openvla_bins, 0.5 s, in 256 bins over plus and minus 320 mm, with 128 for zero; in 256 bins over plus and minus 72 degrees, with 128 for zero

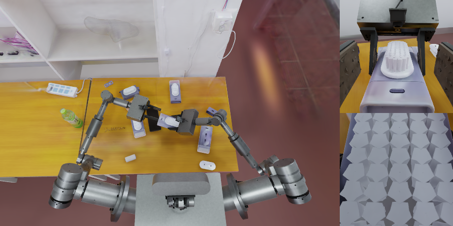R 15 60 1211, -76 6 65, 28 -87 40, 74. L -74 7 1157, 95 30 -1, -28 87 -40, 56. Camera 1248, -1 -41 -91

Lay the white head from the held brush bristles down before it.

128 128 128 128 128 127 178 148 137 135 128 128 128 142
